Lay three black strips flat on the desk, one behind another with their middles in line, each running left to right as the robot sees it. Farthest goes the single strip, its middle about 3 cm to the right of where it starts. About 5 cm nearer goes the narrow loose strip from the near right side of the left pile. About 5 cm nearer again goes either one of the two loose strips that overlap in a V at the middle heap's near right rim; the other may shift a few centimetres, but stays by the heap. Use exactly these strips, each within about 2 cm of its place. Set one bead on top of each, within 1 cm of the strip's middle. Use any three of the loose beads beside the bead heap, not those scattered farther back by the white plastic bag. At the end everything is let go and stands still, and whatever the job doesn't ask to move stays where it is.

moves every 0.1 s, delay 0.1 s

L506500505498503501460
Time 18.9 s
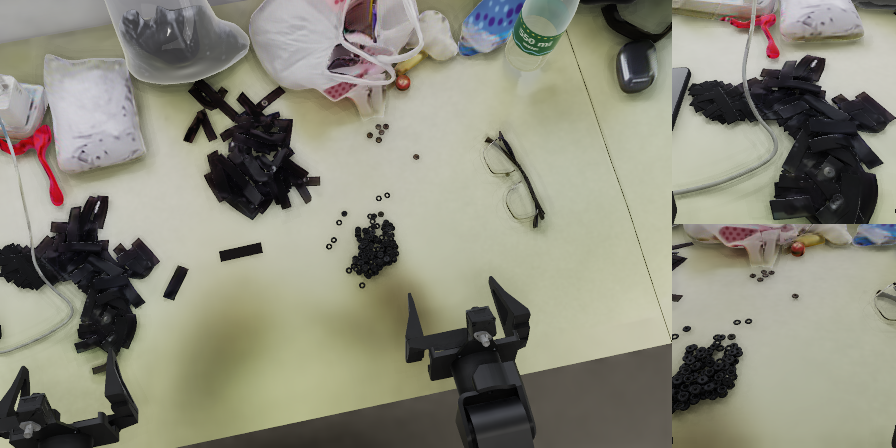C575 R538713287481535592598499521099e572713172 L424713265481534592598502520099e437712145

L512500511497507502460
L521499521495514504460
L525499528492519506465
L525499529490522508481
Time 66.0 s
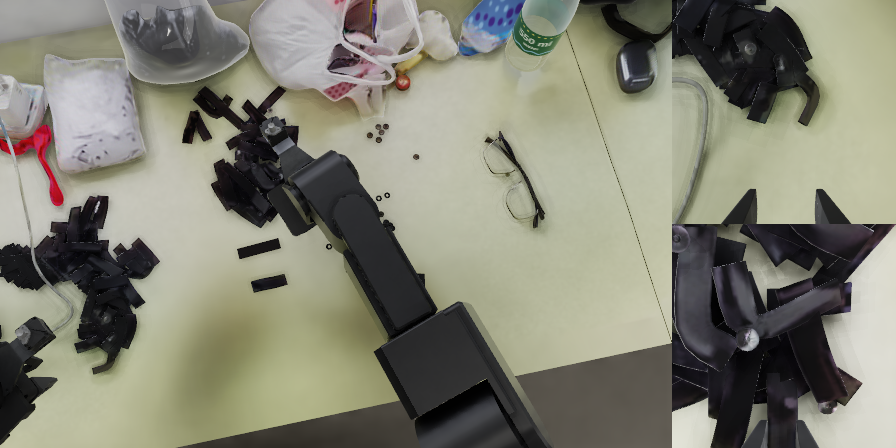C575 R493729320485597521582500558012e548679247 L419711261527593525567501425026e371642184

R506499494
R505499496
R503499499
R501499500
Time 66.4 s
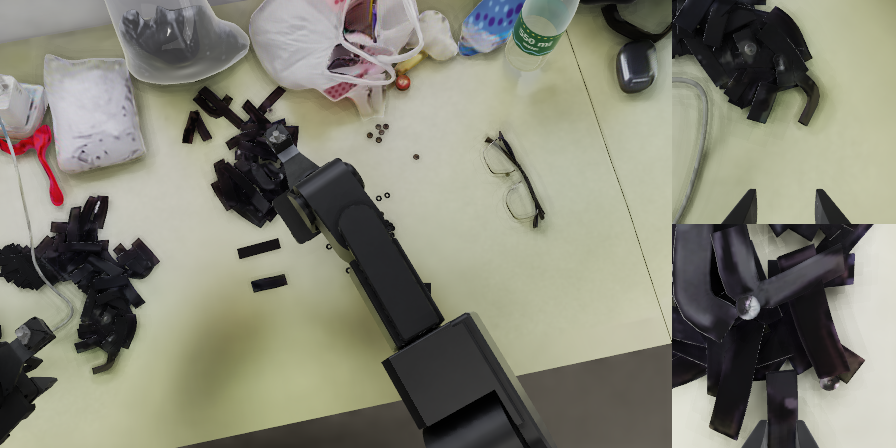C575 R495730318486597521581499558012e550681245 L419711261527593525567501425026e371642184

R501499501
Re504498502
hold
R502498501
R500497501
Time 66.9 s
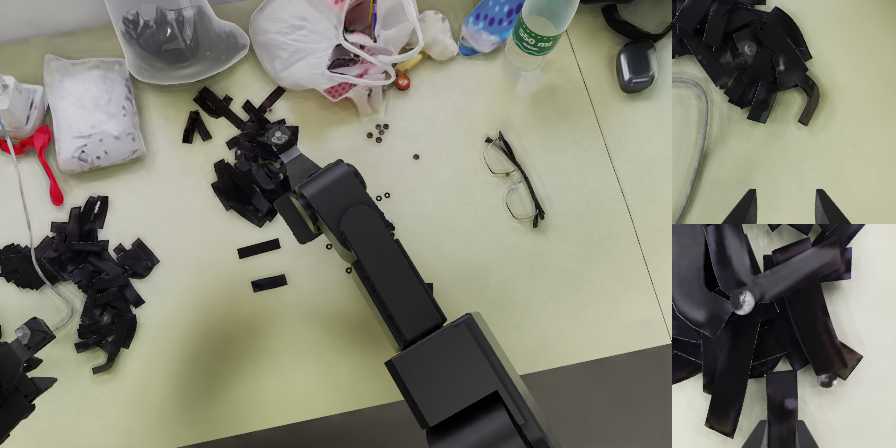C575 R495730318486597521582500558012e551681245 L419711261527593525567501425026e371642184

R499497502
R499498501
hold
hold
hold
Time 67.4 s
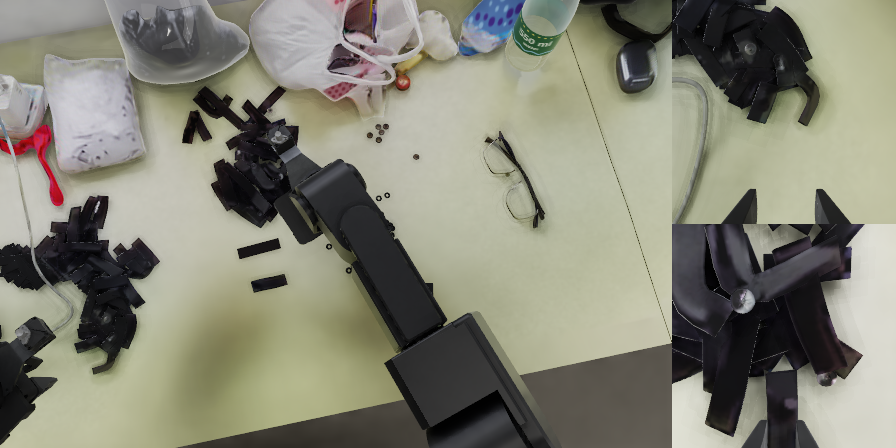C575 R495730318486597521582500558012e551681245 L419711261527593525567501425026e371642184

hold
R503494495500498500500
R506488490500495501500
R506485485502488502500
R506488479502483502500
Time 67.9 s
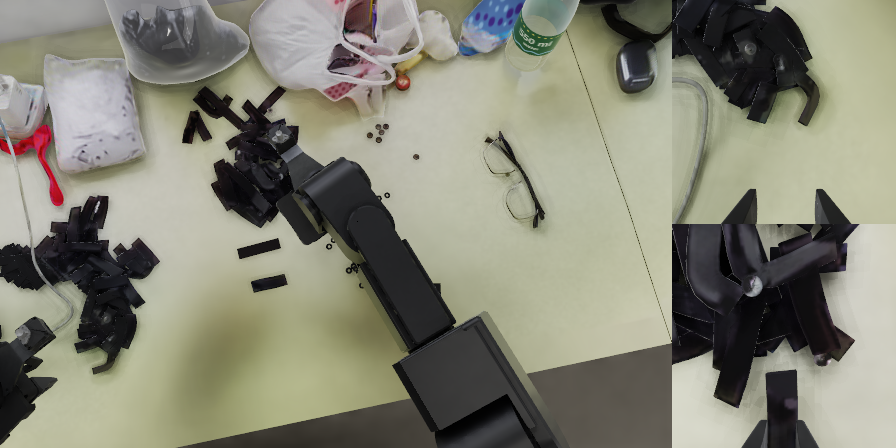C575 R496725316484597520578500562012e554682244 L419711261527593525567501425026e371642184

R500493477501481502500
R494496477502481502500
R490500477501481502500e516498499
R490504476500481502500e516496501
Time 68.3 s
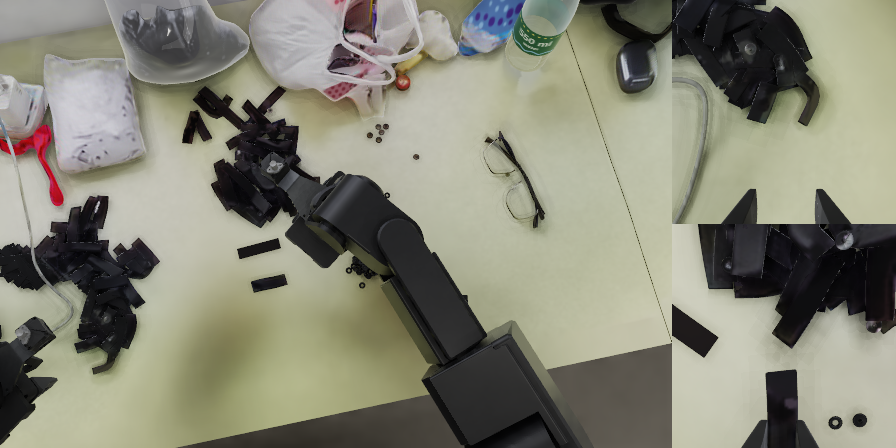C575 R495722307475595517559501581012e561684242 L419711261527593525567501425026e371642184

R497505480502481500500
R494501481502481502500
R491501480501481502500
R491503479500481502500e508491506
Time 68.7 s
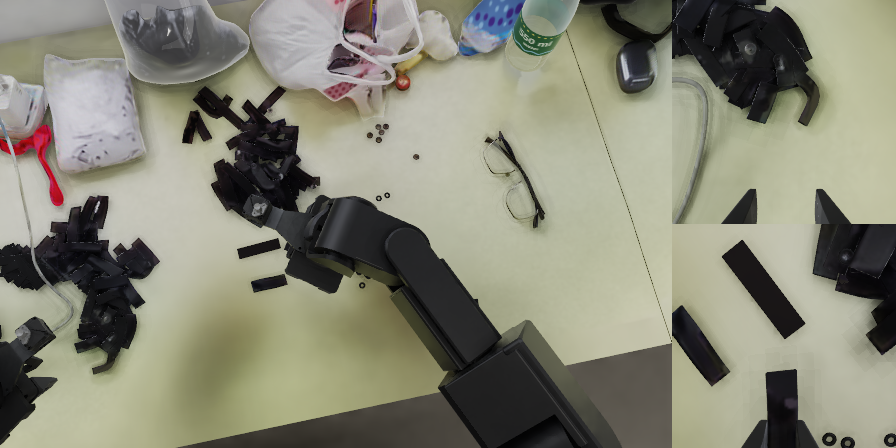C575 R493723299469595510534501594012e566682243 L419711261527593525567501425026e371642184

R492502480501481501500e509488508
R497501483503481499500
R491493485503481502500
R488494482502481503500
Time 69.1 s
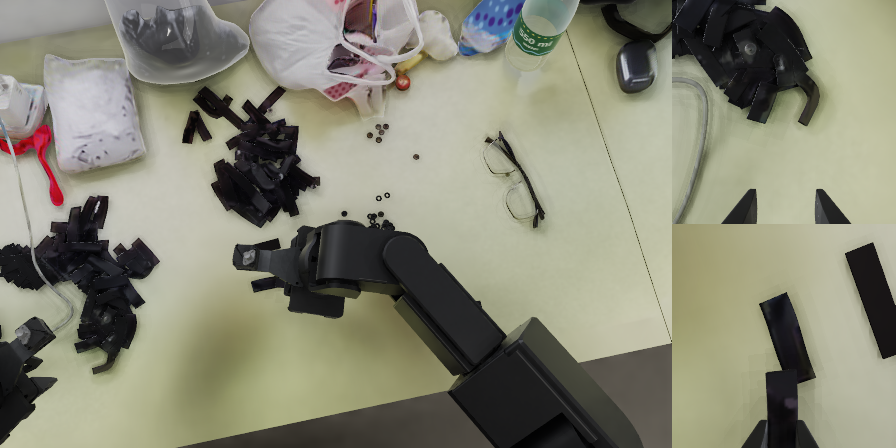C575 R490725289466594501506501600012e569680244 L419711261527593525567501425026e371642184

R489499481501483502500
R491501484501487501500e500491507
R491501488501489501500e499491507
R497498495502493500500
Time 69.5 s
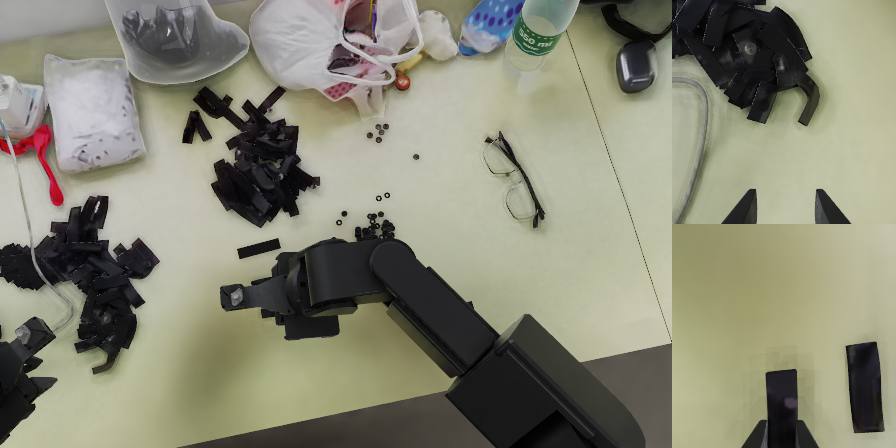C575 R486726281463593493484501599012e568678246 L419711261527593525567501425026e371642184

R499502500
R499505500501499500500
R499508499
R499509499
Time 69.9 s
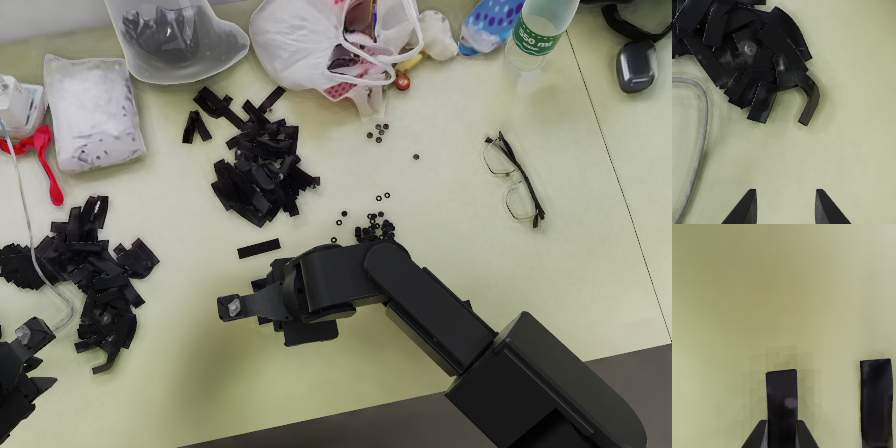C575 R485726280462592493480499598012e568677246 L419711261527593525567501425026e371642184

R498508498
R498509498
R498510497
R499510497
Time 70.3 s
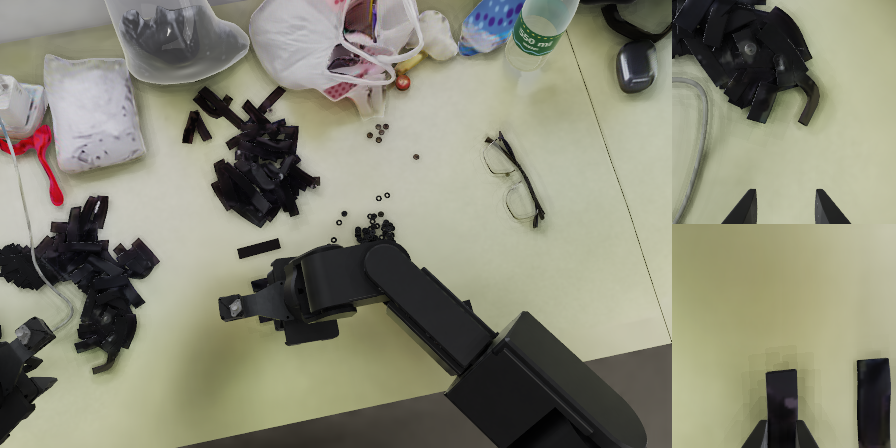C575 R485728281462592494480498598012e568677246 L419711261527593525567501425026e371642184

R497507496
R497506495
R496505495
R496505495
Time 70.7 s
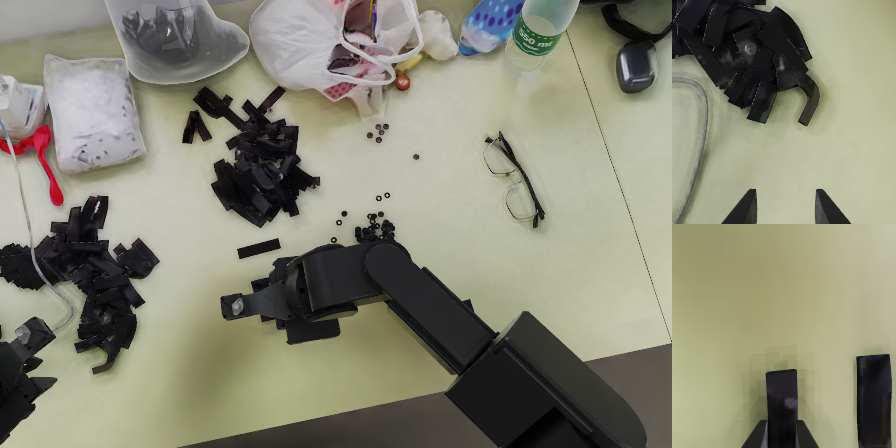C575 R486729281463593494480498598012e568677246 L419711261527593525567501425026e371642184

R496505495
R496504495
R496502497
hold
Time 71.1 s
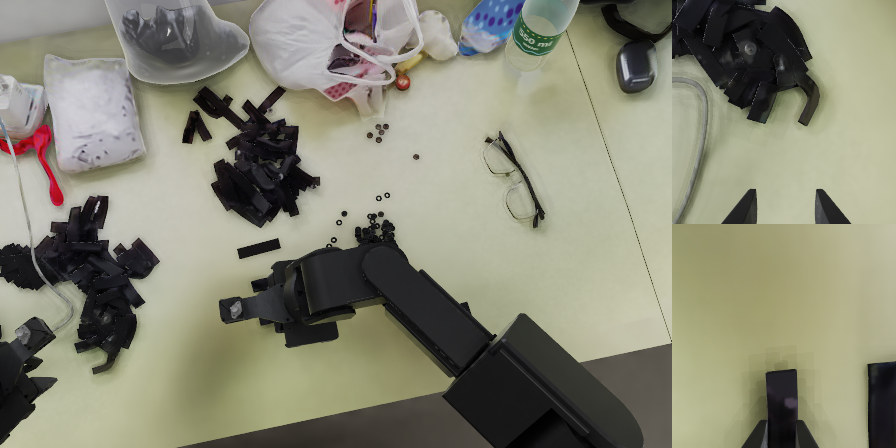C575 R485730280463593493480499598012e568678246 L419711261527593525567501425026e371642184

hold
hold
hold
R500499500501499500514
R500500500501499500510
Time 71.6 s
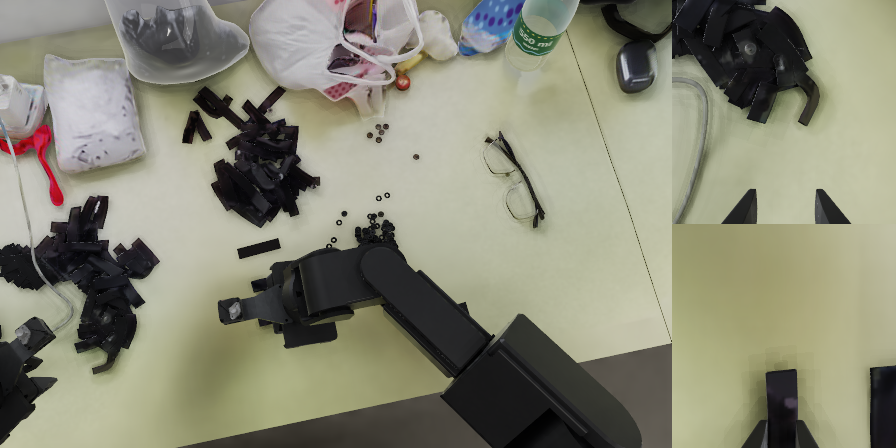C575 R485730280463593493479499598014e567678246 L419711261527593525567501425026e371642184

R500499500500500501505
hold
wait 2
R501492501500502500500
R501484502500503499500
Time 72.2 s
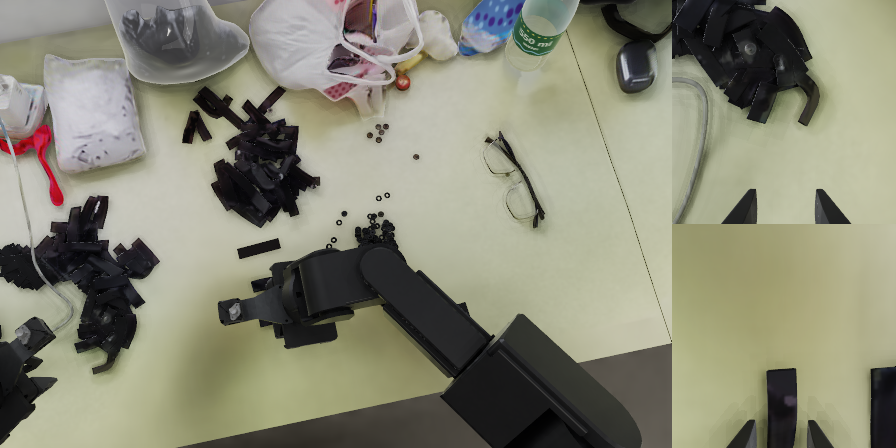C575 R485730280463593493479499598022e567678246 L419711261527593525567501425026e371642184

R503481513500513498500
R507480527500523497500
R509485530499526497500
R508491529499526497500e501495503
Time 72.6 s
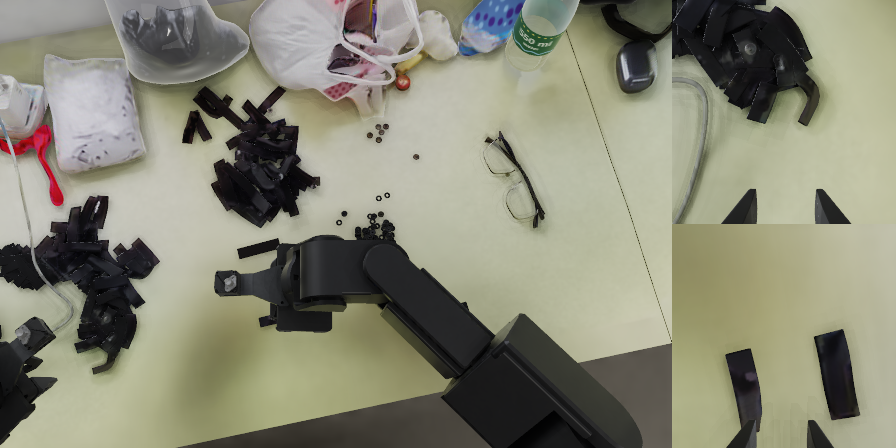C575 R487725286468595500502501600022e568678246 L419711261527593525567501425026e371642184

R507495527498526497500e498494505
R508496526498525495500
R506492530500526495495
R502490532500526496495
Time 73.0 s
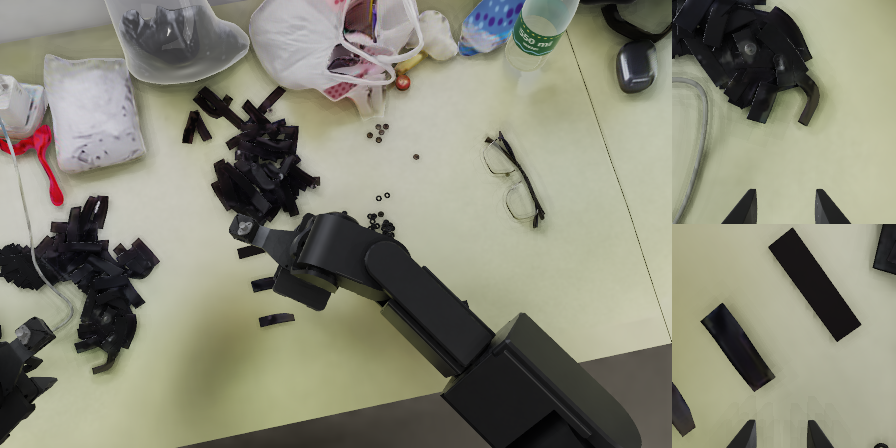C575 R491725296476597508541502591021e567678246 L419711261527593525567501425026e371642184

R502490533500525497495e483486513
R506492536500525497495e482481516
R508498530500517496495
R503504521499511497495
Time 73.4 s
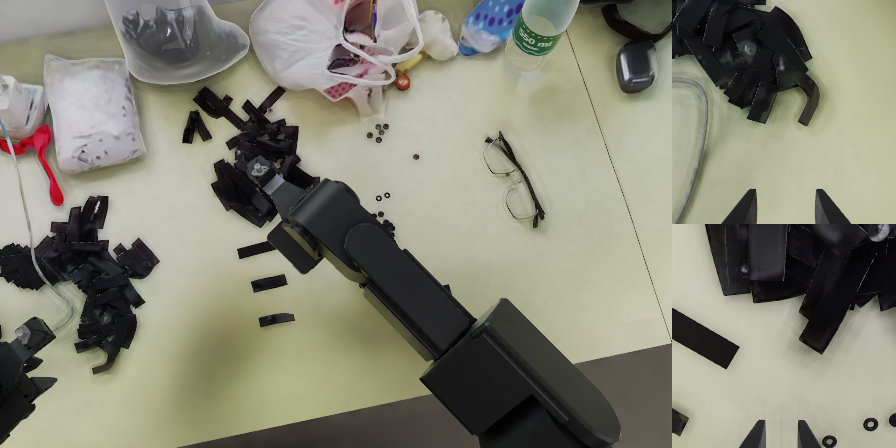C575 R494724308485598514570500571013e561675249 L419711261527593525567501425026e371642184

R499508510499505498495
R499506507
R501502506
R501500505
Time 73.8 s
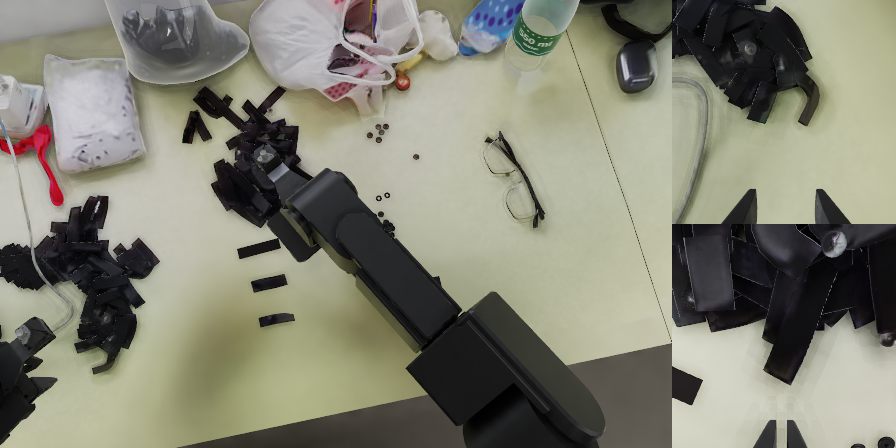C575 R494728310488598513575501566004e557674250 L419711261527593525567501425026e371642184

R498497504e501492505
R498496504e500492505
R501494506
R503492508
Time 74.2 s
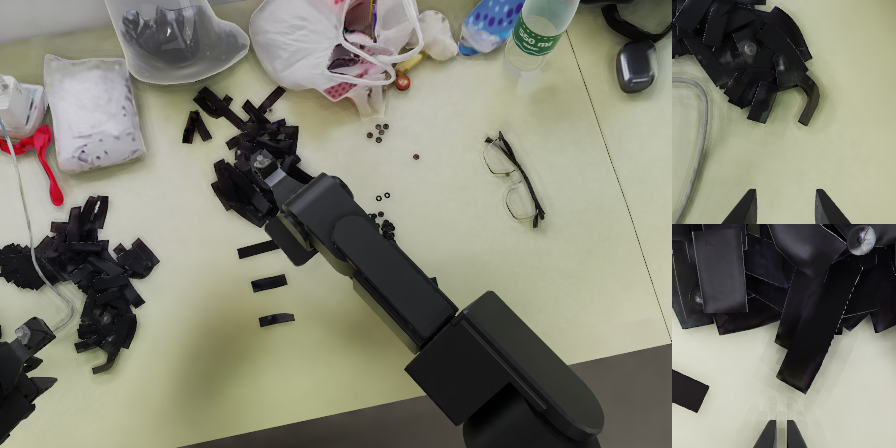C575 R493730309488598512574501567004e557673251 L419711261527593525567501425026e371642184

R503492508
R502494506
R502497503
R502500501
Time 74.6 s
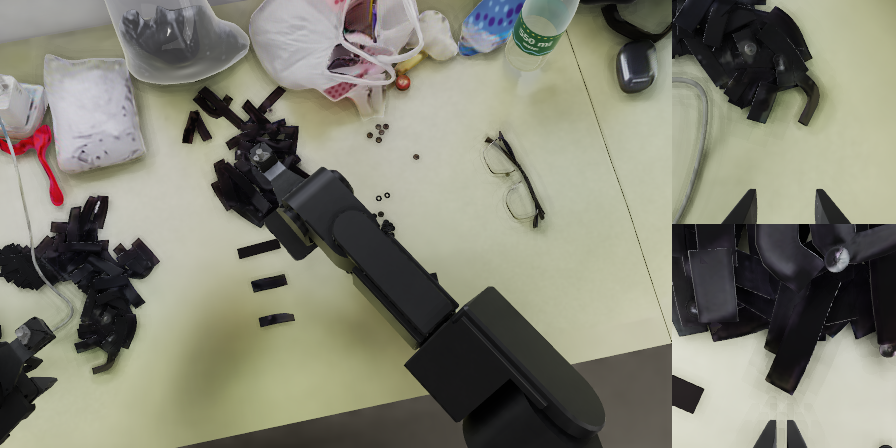C575 R493728311488598514574500567004e557672251 L419711261527593525567501425026e371642184

R502501501
R502501501
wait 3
R501502501
R502506502
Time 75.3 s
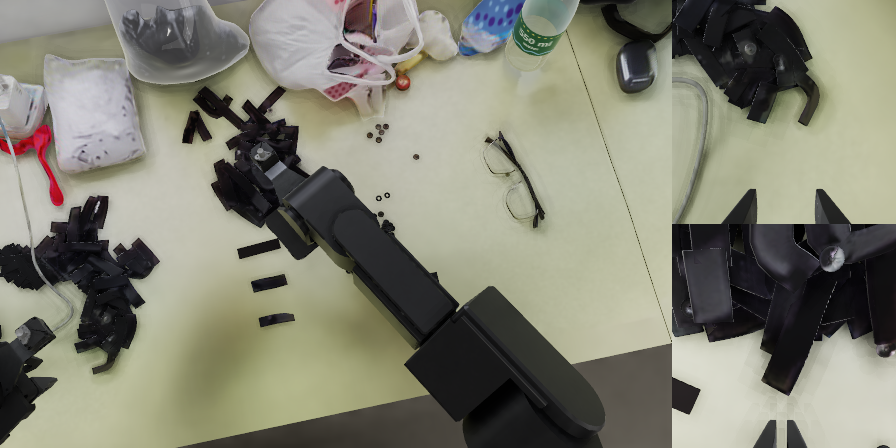C575 R493728311488598514575500567004e557672251 L419711261527593525567501425026e371642184

R502508502
R500509502
R495506503
R492503504
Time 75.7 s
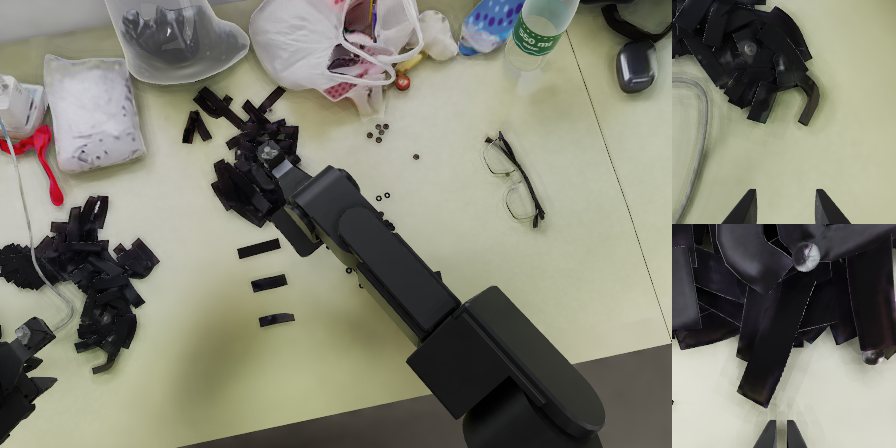C575 R495731313488598514575499566004e557672252 L419711261527593525567501425026e371642184

R490501501
R488501499
R487501500
R487501500e490492505
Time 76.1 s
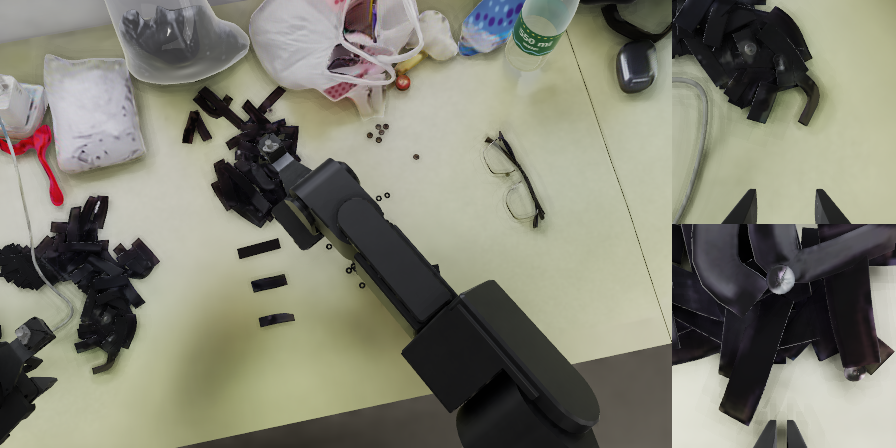C575 R495731315489598514576499565004e555670253 L419711261527593525567501425026e371642184

R487501500e489491505
R488501501
R490501500
R489501497
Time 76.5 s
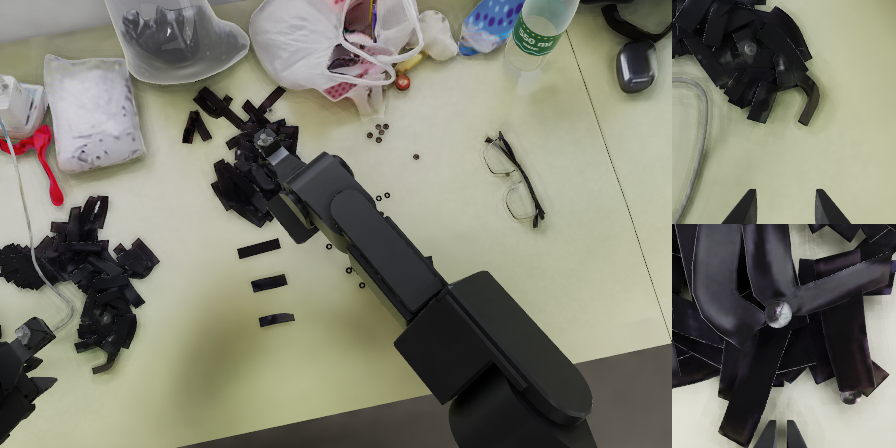C575 R493731317489598515576499565004e552667254 L419711261527593525567501425026e371642184

R491501496
R491501495
R491501495
R491501495
R491501495
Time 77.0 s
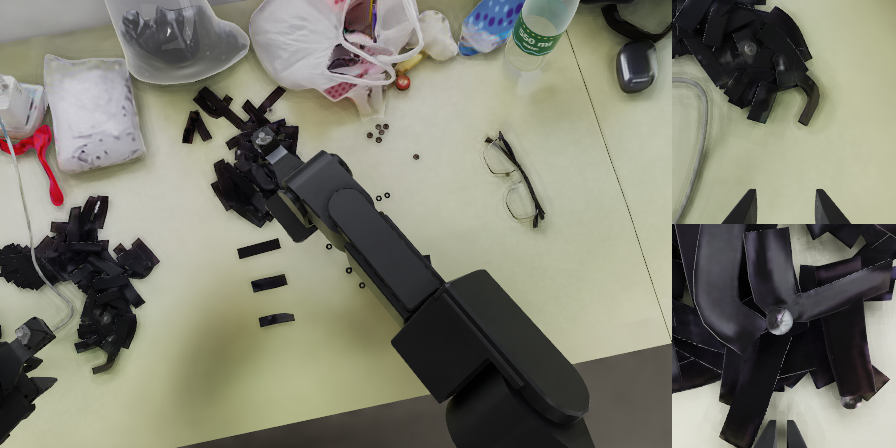C575 R493731317489598515576499565004e551667255 L419711261527593525567501425026e371642184

R492501496
R495501497
R499501499
hold
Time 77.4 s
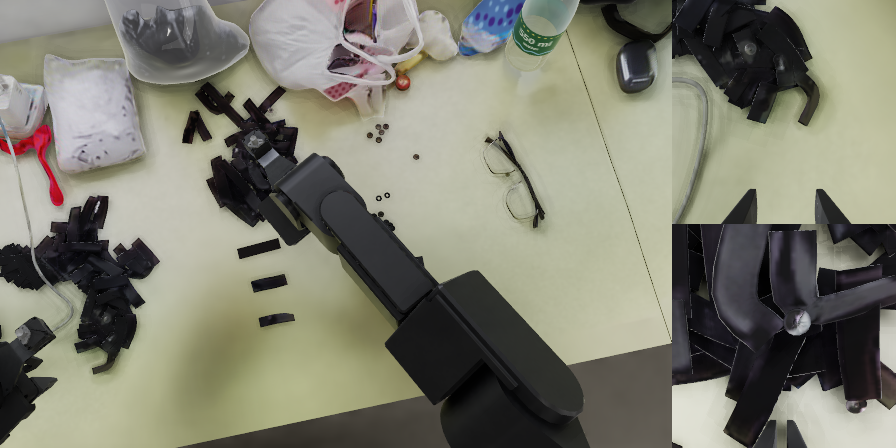C575 R491731317488598514575499566004e550667255 L419711261527593525567501425026e371642184

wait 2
R504493499500501500500
R506486498500502500500
R512482501499513500500
R523484504496524499500
